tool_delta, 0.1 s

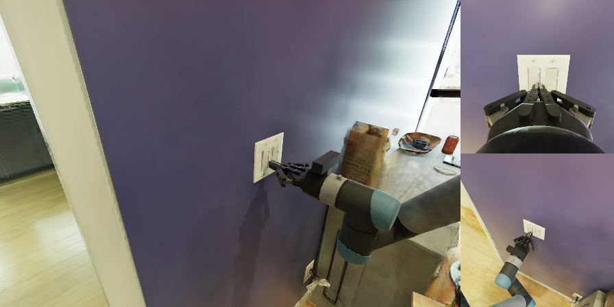R 128 331 601, -69 0 72, 72 1 69, 1. Camera 688, 0 44 90, 100 1 0

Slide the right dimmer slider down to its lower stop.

R535546498500500500499
